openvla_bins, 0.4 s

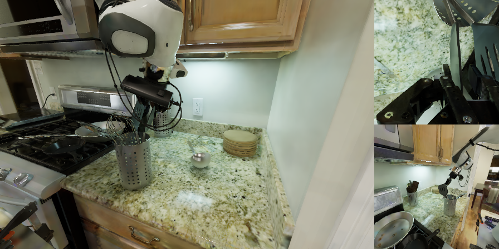R -133 -46 567, -27 62 74, -93 -38 -2, 30. Camera 404, 2 -94 -33

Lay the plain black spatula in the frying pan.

128 128 128 127 128 128 86
